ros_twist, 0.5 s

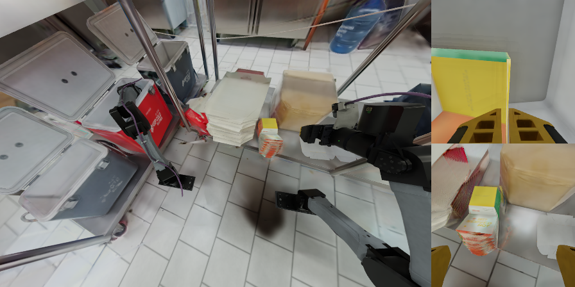R 229 -281 316, 75 13 -65, 17 -99 0, 92. L 379 603 98, 10 3 -99, 99 -4 10, 2. Camera -84 9 716, 45 17 -88, 18 -98 -10

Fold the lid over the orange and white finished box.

right_twist: {linear: {x: 0.000, y: 0.000, z: 0.000}, angular: {x: 0.00, y: 0.00, z: 0.00}}
right_gripper: {position: 0.092}
left_twist: {linear: {x: 0.000, y: 0.000, z: -0.008}, angular: {x: 0.01, y: 0.00, z: -0.01}}
left_gripper: {position: 0.001}
